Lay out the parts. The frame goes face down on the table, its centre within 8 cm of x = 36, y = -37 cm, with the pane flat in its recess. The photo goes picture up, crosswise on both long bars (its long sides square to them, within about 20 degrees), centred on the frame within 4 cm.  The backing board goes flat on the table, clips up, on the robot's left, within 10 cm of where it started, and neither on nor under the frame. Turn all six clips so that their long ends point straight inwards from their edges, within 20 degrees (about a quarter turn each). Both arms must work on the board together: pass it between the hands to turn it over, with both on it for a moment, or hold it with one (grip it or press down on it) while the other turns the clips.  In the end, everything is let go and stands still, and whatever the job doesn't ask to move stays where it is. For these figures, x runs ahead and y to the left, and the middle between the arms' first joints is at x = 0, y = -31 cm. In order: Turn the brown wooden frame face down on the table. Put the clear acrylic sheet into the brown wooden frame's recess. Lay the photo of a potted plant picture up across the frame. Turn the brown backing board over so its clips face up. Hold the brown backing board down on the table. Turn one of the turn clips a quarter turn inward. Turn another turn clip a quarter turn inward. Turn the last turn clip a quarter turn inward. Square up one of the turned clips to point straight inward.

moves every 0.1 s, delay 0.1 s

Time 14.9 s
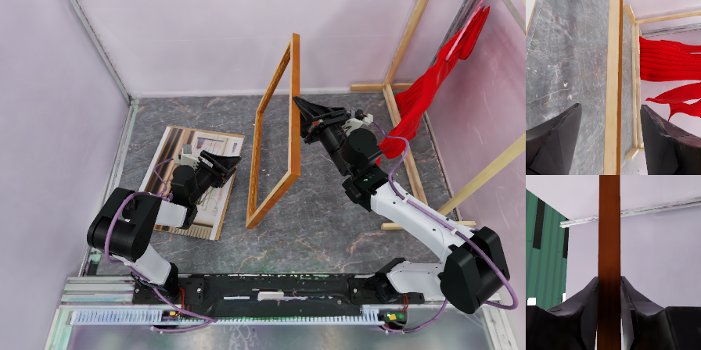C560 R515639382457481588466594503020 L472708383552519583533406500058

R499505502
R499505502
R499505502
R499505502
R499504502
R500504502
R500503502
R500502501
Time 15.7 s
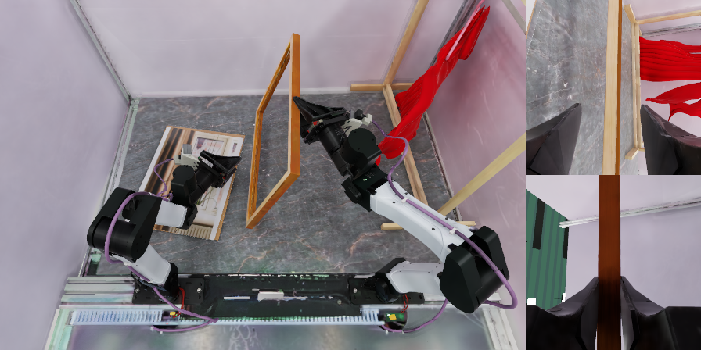C560 R515640382457482588466594503020 L472708383552519583533406500058

R500502501
hold
L511504500
L521508500
L529510500500500500494
L533509502501500500494
L526500506504498498495
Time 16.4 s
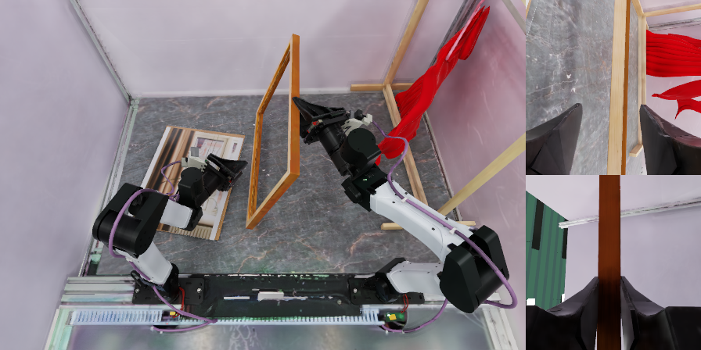C560 R515640382457482589466594502020 L479714381553523581536407503052

L519493509505497497500
L511490508505496496478
L506489508504497496478
L503489507503498496483
L503490506503499497500
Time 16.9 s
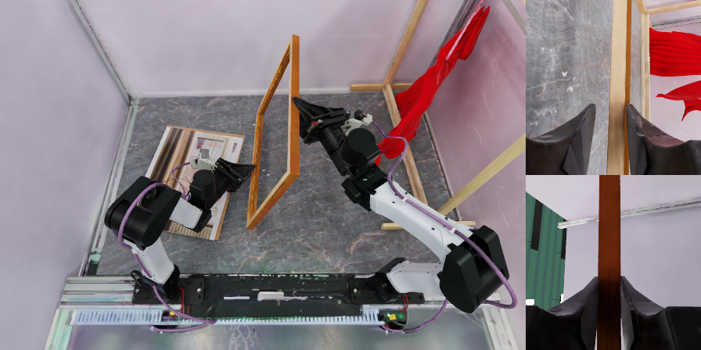C560 R515640382457483589467594502020 L483715382552522583537407501030

L503491505502499497500
L503492505502499497500
L503493504502499497500
L503496502501500498470
L502499500500500499470
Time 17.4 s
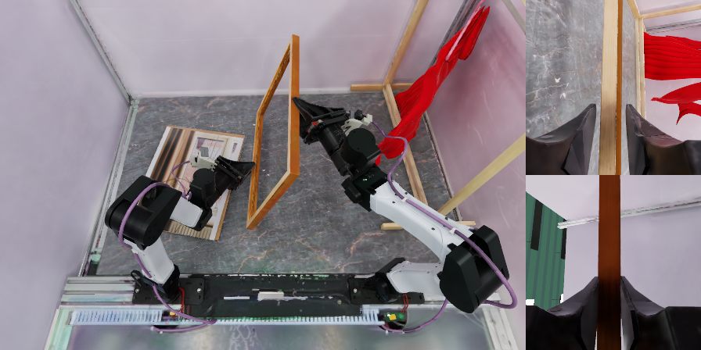C560 R515640382457483589467594502020 L483713383551519584535406500025

L502499499500500500480
L502497499501501499487
L502498498501501499487
L503497498501501499487
R500500500499500500526 L502497499
R500500500499500500526 L502498499
R500500500499500500525 L501498499
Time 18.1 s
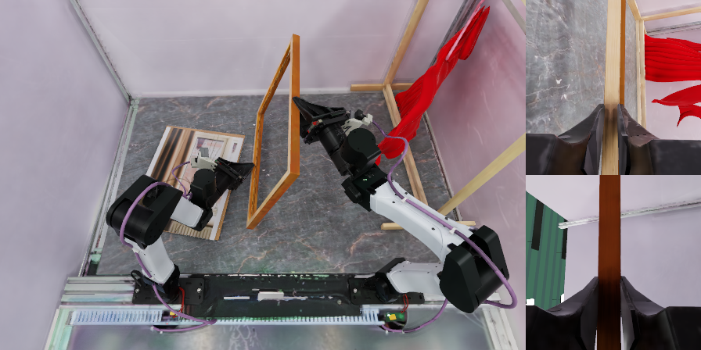C560 R515640382457482589466594503031 L484713383551519584535406501014

L499497501
L497496502
L497496502
L498496502
R501501500499500500523 L498496501
R503502500499500500523 L499496501
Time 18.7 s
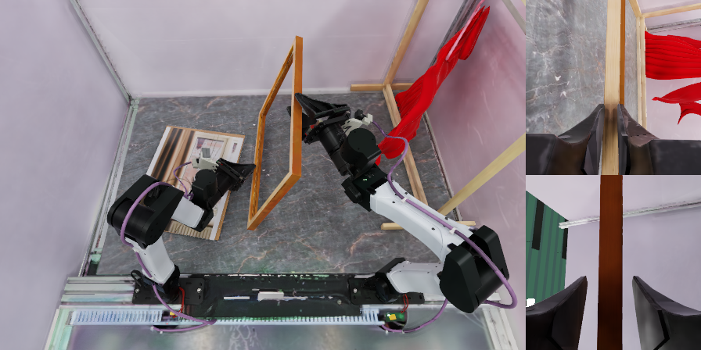C560 R515640382457482589466594503048 L484714383551520584535406501014

R514506495500500500517 L497497500
R525510490 L495498500
R537515485 L492500500
R539521481 L490501500
R533522481499497498500 L490502498
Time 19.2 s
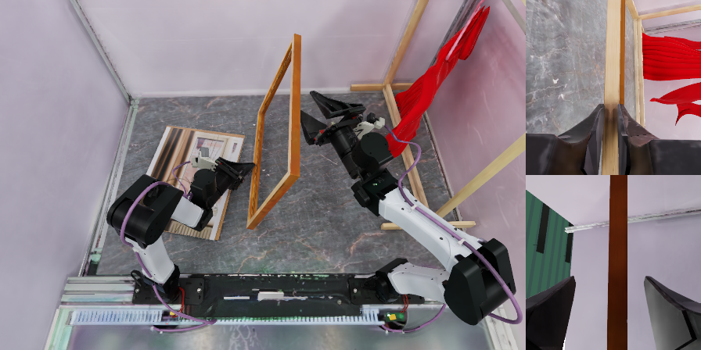C560 R525640380461480590465594505068 L483713384551518584534406499014

R522507486498495498500 L489503497
R513491491497495498500 L488504496
R504488495496494498500 L490503496
R500476493497495498500 L491503496
R499469489498496498500 L493502496
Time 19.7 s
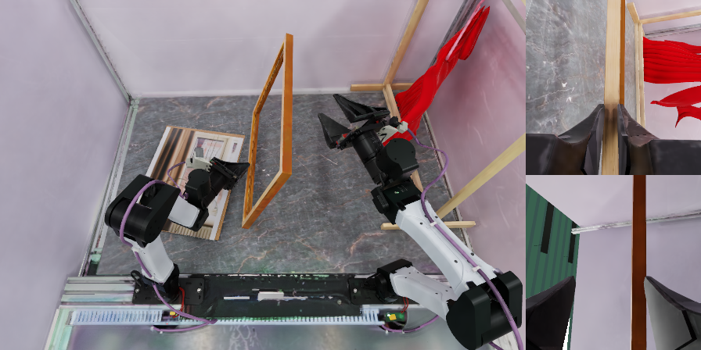C560 R535636376461480590465594506068 L479713384550518585534406500014

R498474489497496498500 L494502496
R500471488497497499500 L495505497500501506490
R500473488496497498500 L497508497500501511490
R499481492496498498500 L498509496500501511490
R498491495501500488474 L498513496499501517490
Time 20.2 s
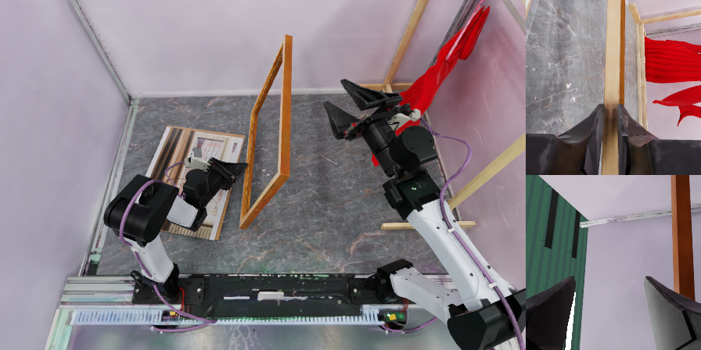C560 R536620371459479589465593506068 L478715384550520584537407500014

R497503499506503478474 L498514498500500522490
R496510502515508458481 L499516499501500527490
R496509502524511442500 L502516500501500530490
R497507502531514430500 L504517502502500531490
R497508504534515423500 L503517503501499532490
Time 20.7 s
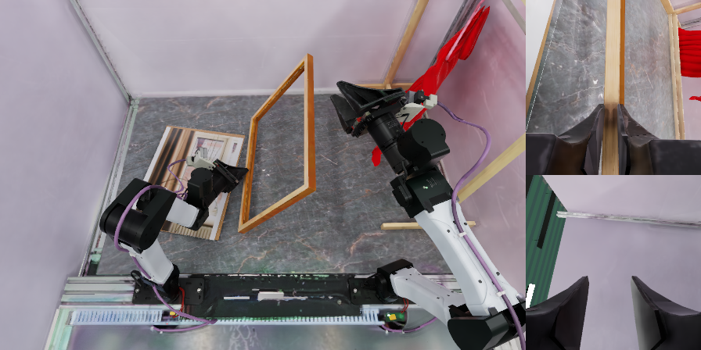C560 R536619370459480589497598521042 L478720383546531584557418499014

R497512505535517420500 L503516503501498532490
R497514506535517418500 L504515504501498532490
R497515507535518417500 L506514504502498532490
R501513508537520416500 L507515504501498532490
R503511509538521415500 L508517504501497533490
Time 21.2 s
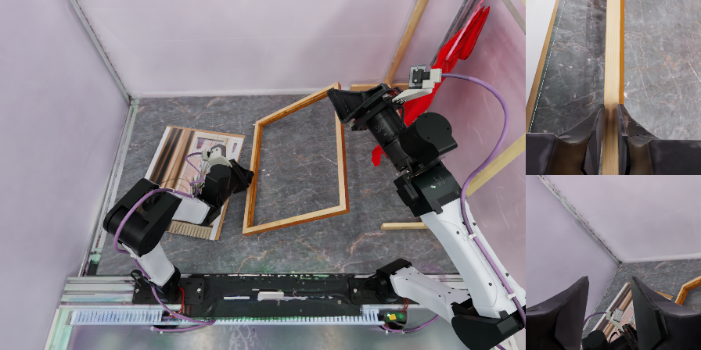C560 R533619368455480587575544549042 L484725384534542584582444495014

R504510509540522414500 L508521504499497533490
R505508508536520423500 L506523502498496534490
R505505508532518432500 L504522502498496534490
R500519508525509445500 L501518501499496532490
R495534509518500457500 L498516500499497530490
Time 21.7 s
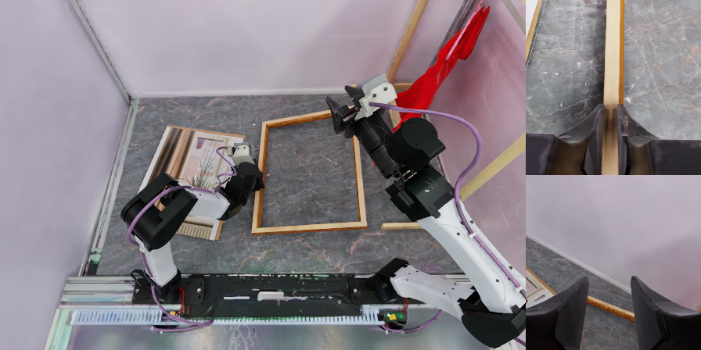C560 R533621368454482587586466538042 L491729386520548586595470494014

R488549509513493465500 L493515497498497525490
R482555507510487469500 L491514496497497522490
R479550503511483472500 L489513495496497518490
R477546500511481474500 L489513495496497516490
R476544498511479475500 L488513494496497513517
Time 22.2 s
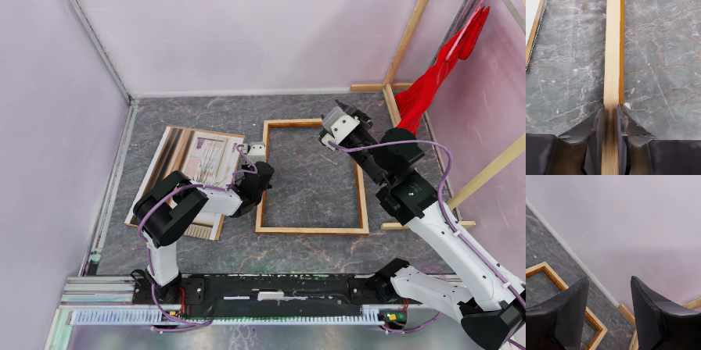C560 R531639371442493582562431538042 L494730387510548587599489494014

R476545498511479476500 L489513494496498511517
R475547498511479476500 L490510494496498510528
R474551499510479476500 L490508493496499510514
R472553500509480476500 L489493492495499510509
R473553500508481477500 L487481491495499510500
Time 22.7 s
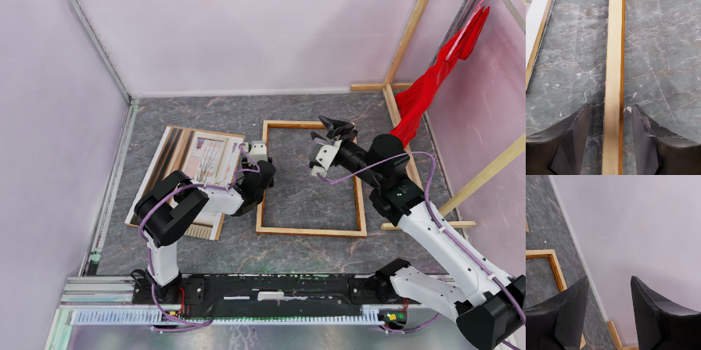C560 R525654371426504567533415541042 L493729388508547588600491496041

R479540499507486483500 L487479491495500509500
R479541499506486484500 L480471493496501508500
R477543499506486484500 L472472494495502508500
R480537499505488487500 L472485493494502510500
R478542498504488486500 L462494495492505510491
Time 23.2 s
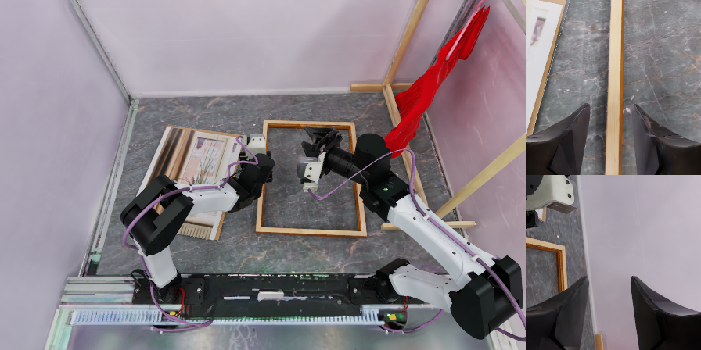C560 R518668373419517556507408538042 L490718388508547588600492496041

R476539495504487487500 L454503495491508510491
R475537495504487487500 L451509494490509510493
R474541496503487487500 L446514491489511511493
R474541495503488487500 L450516490489513510493
R473540495504488488500 L451519489488515510495
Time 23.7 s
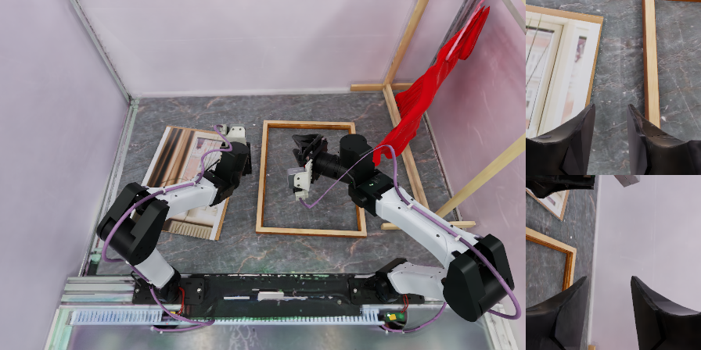C560 R513677374417526550492407535042 L477714391510549587600494493029

R472538495504488488500 L450519489488515510492
R472537496504488489500 L452518488488516509493
R472535497504489489500 L455518486488516508494
R472533498505489490500 L455519485488517508492
R471528499506490490500 L456520484487517507493
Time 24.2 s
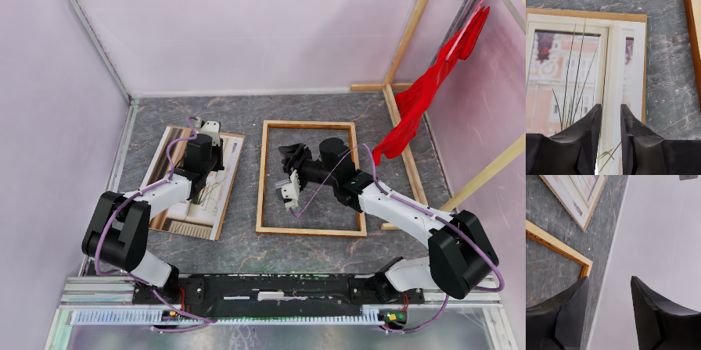C560 R505691373417538540475409533042 L457714395515554583599497484018

R470523501507490491500 L458520483487518507494
R470521502507491491500 L459519483487518506495
R470521503507491492500 L461515485488518505495
R471524502507491491500 L463511489489518504500
R471525502506491491500 L464511491490517503493
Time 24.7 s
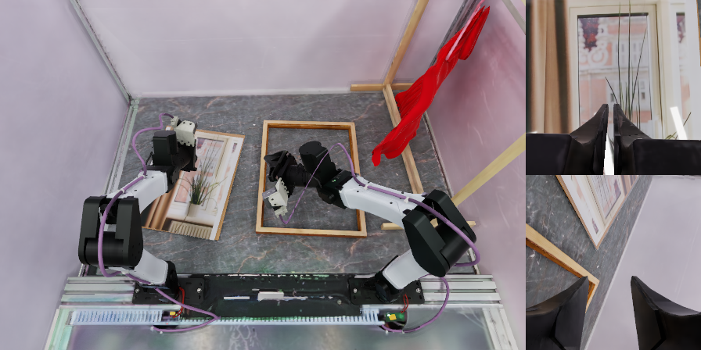C560 R495703374418547532460412526042 L435716396520560577596501474006

R471526502506491491500 L465518489489516502494
R472525501506491491500 L467525485487515501500
R472528500505492491500 L467528483488514500500
R472530499505492491500 L467527484489512500500
R472530499504493491500 L468526485491511499500
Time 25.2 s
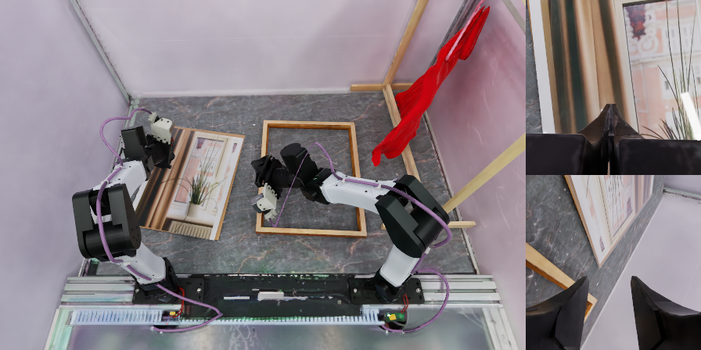C560 R487711375420553528451415519042 L419718397524564573594503467000

R473531498503494493500 L469527485492510498500
R474530498503495495500 L472527485493509498500
R476528498502496496500 L476525485493509497500
R479523498503497498500 L484522485493508497500
R480518499503497499500 L496515487494508496500
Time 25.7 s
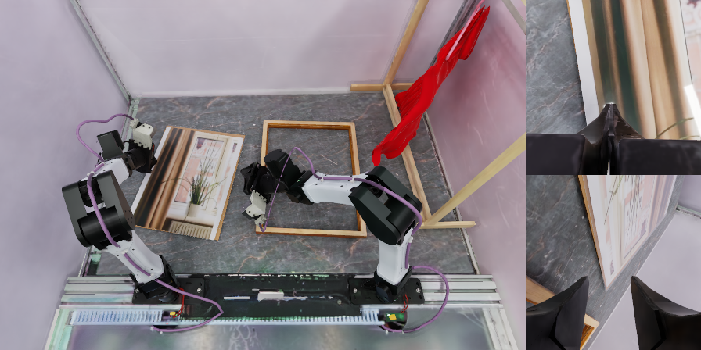C560 R479722376423559525443419516042 L403725397524566571593504464000

R482514498503498500500 L505512486494507495500
R482513498502498500500 L511510486494507495500
R484512498502498500500 L511510486494506495500
R485511497 L510510486494505495500
R487511497 L510510486493504495500
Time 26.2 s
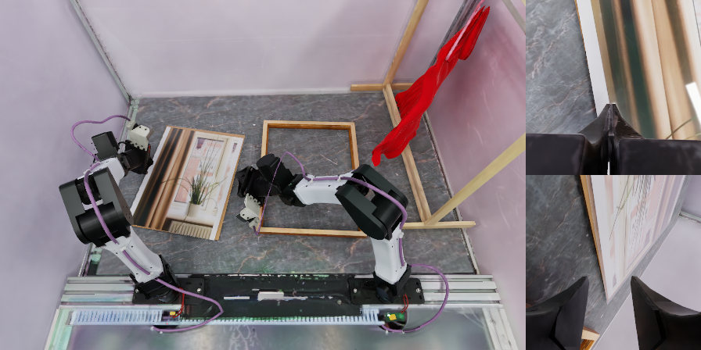C560 R474727376424559525442420514042 L401726397526566571592505461000

R487511497 L509510487493504495500
R487511496 L507509488494502496500
R488511496 L505507491495501497500
R490508496 L503504493497500498500
R492506496 L502502496
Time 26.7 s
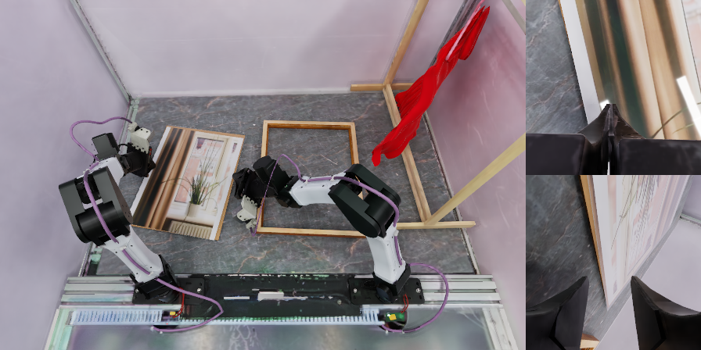C560 R472729376424559525442420513042 L403728394531568567591500458000

R493505496 L501501498
R493504496
R493505495
R494505496
R497504497
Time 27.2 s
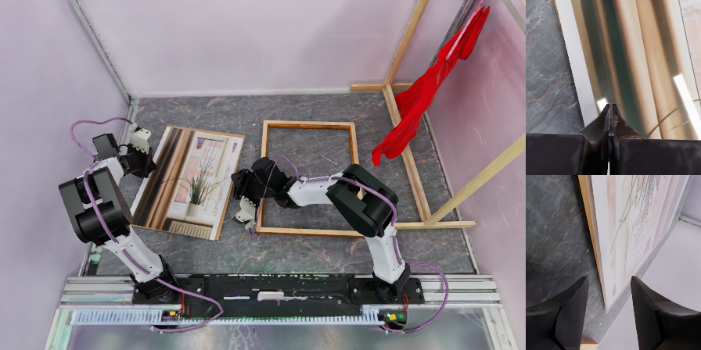C560 R470730376423559525442419513042 L403728394532568566591499458000

R499502499
hold
hold
hold
hold
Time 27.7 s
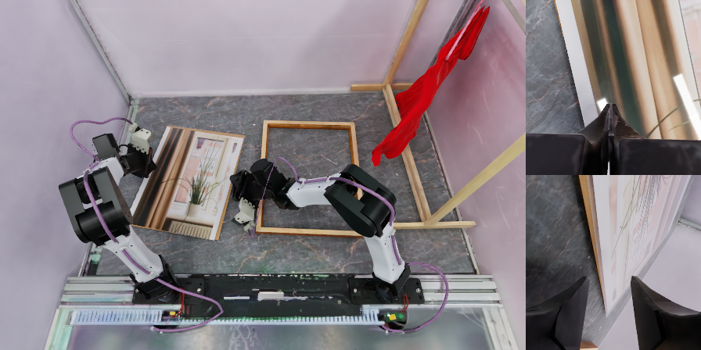C560 R470731375423559525442419512042 L403728394532568566591499458000

R501503501 L497505500
R501506501500499500500 L494508500
R502508502 L493510501
R502508501 L494511500
R502508501 L498513500
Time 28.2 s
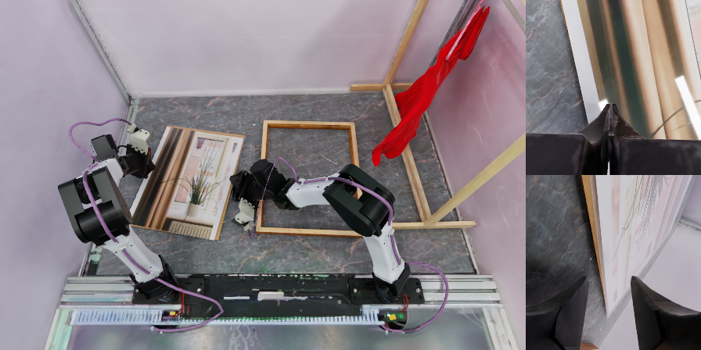C560 R469732375423559525442419512042 L402729394530568567591500459000

R502508501 L500514500
R503509500 L500513500
R503510500 L500513500
R504510500 L501513500
R504509499 L500510500
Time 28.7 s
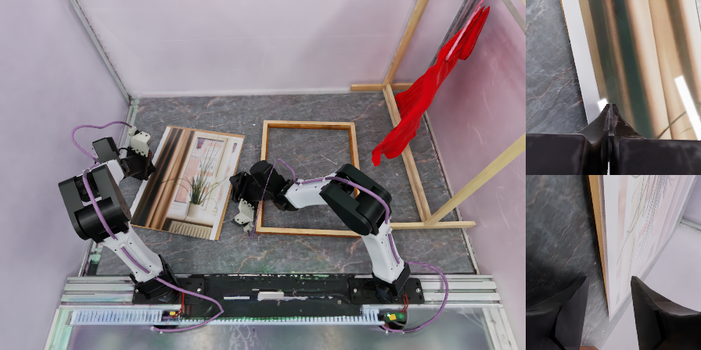C560 R469734376423558525443419512042 L401732394530568567591499459000

R505508499 L500510499
R505508498 L501509498
R505508498 L501510498
R505508498 L501510497
R506508498 L501510497
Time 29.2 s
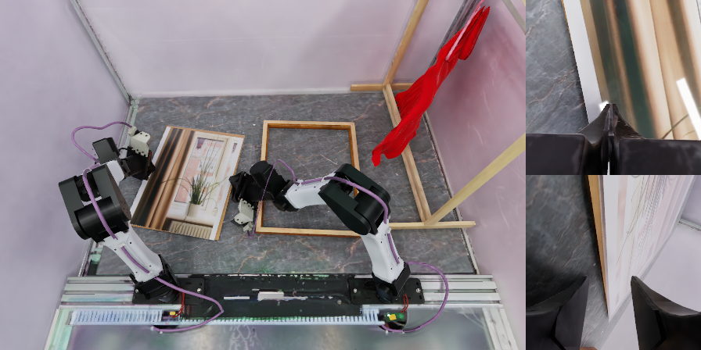C560 R469734376422558525443418511042 L401732395530567568591500459000

R506508498 L501509497
R505507497 L501509496497501500500
R504507496 L501509495496500500500
R504507496 L501509494496500500500
R504507496498499499500 L500509494496500499500
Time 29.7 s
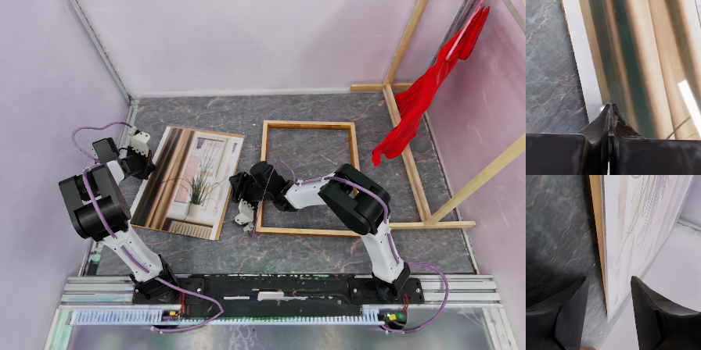C560 R469734376422557525443418510042 L401732395531566569591501458000

R504507496497499499500 L501509494496500499500
R503507497497499498500 L501509494496499499500
R503507497497500498500 L501509494495499500500
R503507497498500498500 L501509494495499500500
R503507497498500498500 L500509494495499500500
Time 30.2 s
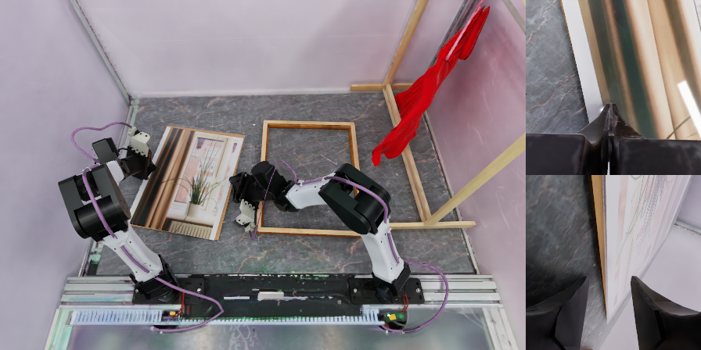C560 R469734376421556524444417509042 L401732395532565569590501457000

R503507498498500498500 L500509494495499500500
R503507498498500498500 L500509494495499500500
R503506498498500498500 L500509494495499500500
R503506497498500498500 L501509494495499500500
R503506498498500498500 L501509494495499500500
R502506498 L501509494495499500500
R502505498 L500509494495499500500
R502504498 L501509494495499500500
R502504498 L500509494495499500500
R500504499 L503511493495499500500
R498503499 L506512492495499500500
R498503499 L511512490495499500500
R499503500 L515512487495499500500
R500503501 L518512485494498500500
R499502501 L522513482492498499500
R499503500 L526512482491498498500
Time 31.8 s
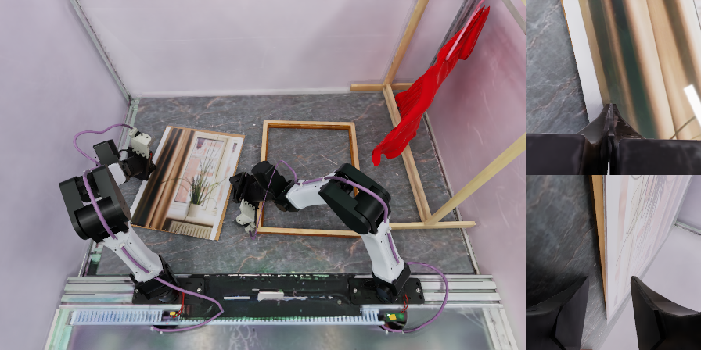C560 R469734376421556524444417509042 L402732395531563571590505457000

R499503500 L527512480491498497500
R499503500 L527512480490497497500
R499503500 L526512479490497496500
R499502500 L526512480490497496500
R499503500 L526512480490497496500
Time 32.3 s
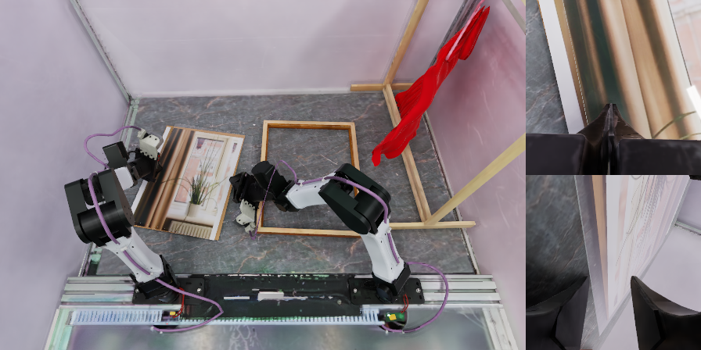C560 R469734376421556524444417509042 L408732394531562572589506456000

R499502500 L521513481489497496500
R499502500 L518512482489497496500
R499497502 L515512483489497496500
R498491503 L513513482489498496500
R498481503500501503500 L512513483489498496500
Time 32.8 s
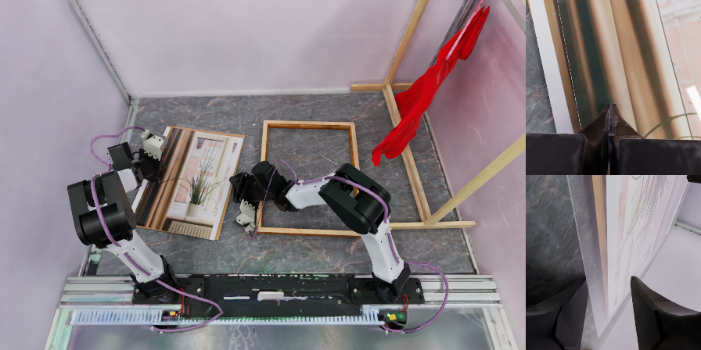C560 R469734376421557524444418510042 L410732394530563572590507457000

R497472502501500509500 L511513483489498495500
R496463502503500516496 L510513483490498496500
R495455502505500522500 L509512483490498496500
R491445505507501529493 L509512484490498496500
R486434508509501534500 L508512483489498495500
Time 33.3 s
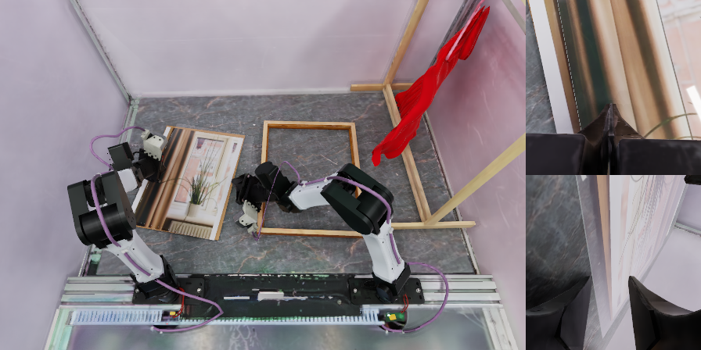C560 R470733374418553522448416511037 L410732393530563572590507457000

R482429510510501537500 L508511483489498495500
R478423511513501540500 L507511484490498496500
R477426512514500535500 L506510485490498496500
R480429511515500529500 L507511484490498496500
R479430509515496529500 L507510484489498496500
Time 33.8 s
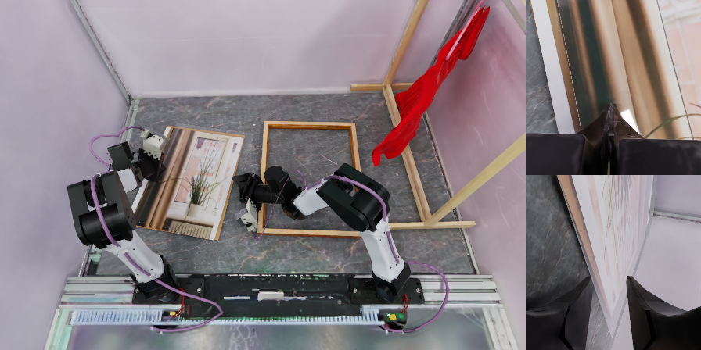C560 R469730375410535525468407515034 L410731394529562572590507457000

R476429509516492532500 L508510484489498496500
R477429508517492531500 L508510484489498496500
R479428509517494528500 L508510484490498496500
R481427508516496524500 L508510484490498496500
R483430509516497521500 L508510484490498496500
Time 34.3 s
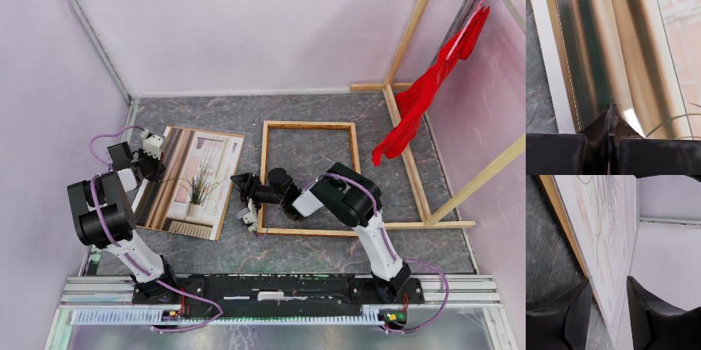C560 R468730375406526521477404514034 L410731394529563572590507457000

R478432510516498520500 L507509484490498496500
R473434511516498520500 L506507484490498496500
R473437511516499519500 L506507484490499496500
R476443509515500517500 L505507485490499496500
R479448506515500515500 L504506485490499496500
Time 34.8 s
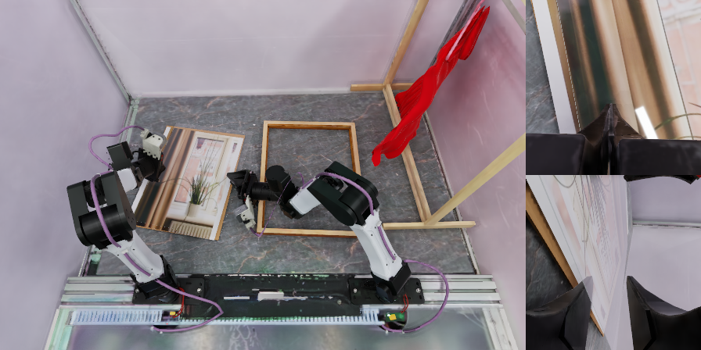C560 R464728377404522519481403514034 L410731394529563572590507457000

R480449506515500514500 L504505486490499496500
R479450506515500514500 L503504487490499496500
R480452507514500513500 L502502488491499496500
R481454507514501512500 L502502489492499496500
R484454507514501512500 L503503489493499496500
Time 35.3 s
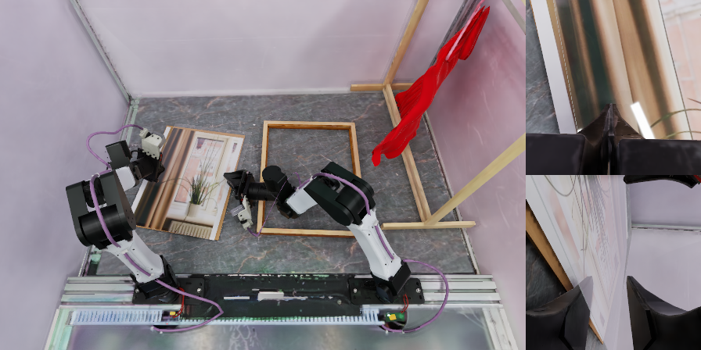C560 R462729377404521518481403513034 L409731393530565570590504457000

R486452507514501512500 L504503490493499497500
R487451507514501513500 L504503491494500497500
R487450507514501513500 L504503491494500497500
R487450507515501513500 L504503491494500497500
R488452507514502513500 L504502492494500497500
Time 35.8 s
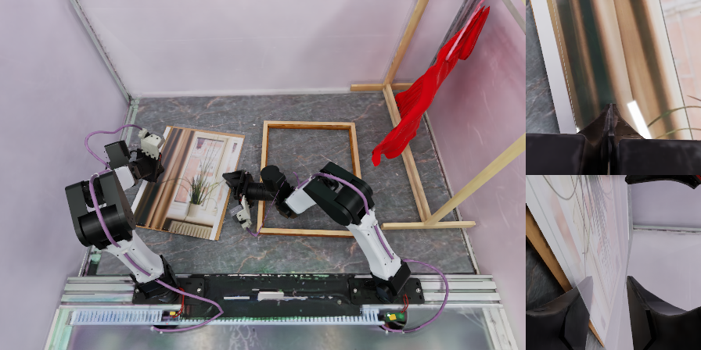C560 R461728377404521518481403513034 L409731392530565569591503458000

R492458505512502511500 L504503492494500498500
R495465504510502510500 L505504491495499498500
R498472504508501508500 L504505492495499498500
R500477503507501507500 L504504493496499499500
R500479503506501506500 L503505493496499499500
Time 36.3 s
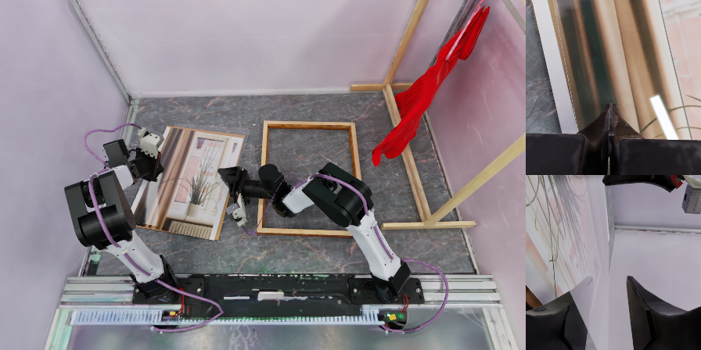C560 R458722378403514520487401506034 L409730392531566569590502457000

R500483502505501505500 L503505492496499499500
R500487502503500503500 L502506492496499499500
R501491501 L502507492495499498500
R501495501 L503507492495499498500
R501496501 L504507492495499498500
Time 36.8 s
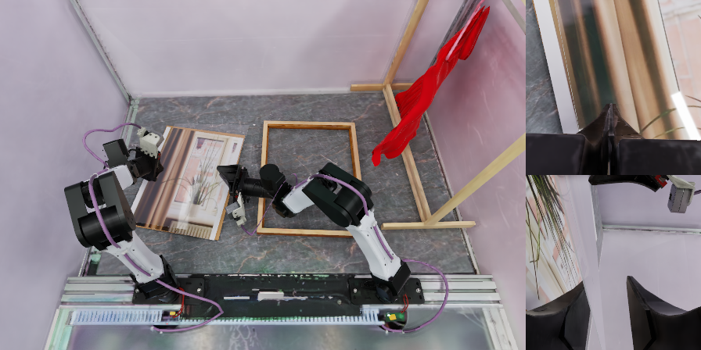C560 R457719378402509520491400502034 L409730393531565569590503457000

R501497501 L504507492495499499500
R501497501 L504507492495499499500
R501497501 L503507492495499499500
R501497501 L502507492495499499500
R501498501 L502507492495499499500
L502508492495499499500
R501502501 L502508492495499499500
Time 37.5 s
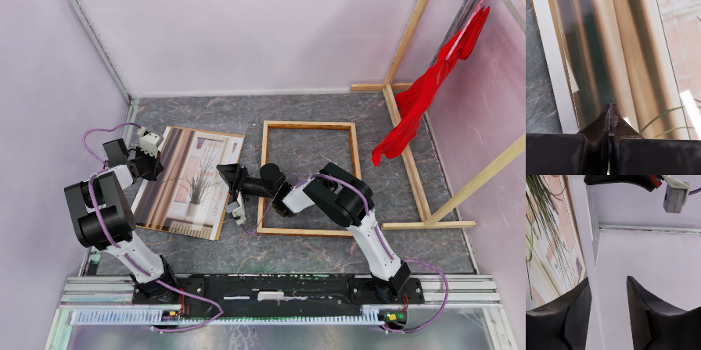C560 R457717378402508520492400501034 L409729393531565569590502457000

R501504501 L502508492495499499500
R501504501 L502508492495499499500
R502510501498500495478 L502504492495499499500
R503516501498501491478 L503500492495499499500
R502517500497500488472 L502487493495499499500
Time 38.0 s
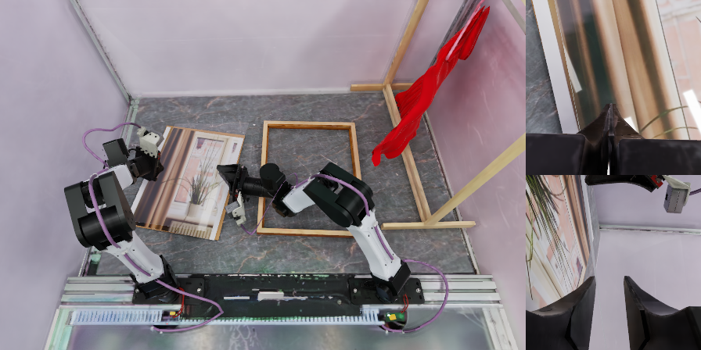C560 R457718378403511520489401502014 L409729393532565569590502457000

R502516500497500486486 L500473495496499499500
R506512500497498490493 L500459496496498498500
R507493502501497498500 L501447501499498497500
R509492501500496501500 L499437510504497498500
R511496500499494502500 L503432511506497496500
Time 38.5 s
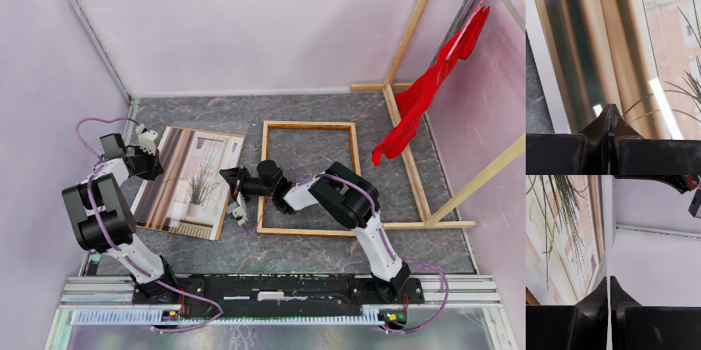C560 R459719379404520520480402503002 L411724389535571561590492458000

R513502498497492501499 L509432509505496493500
R512505494497491501499 L512439507505496491500
R513505495496489502499 L510448510506493486514
R515505496496488503499 L506457513508489482507
R518507500496487504499 L503463516509487478507
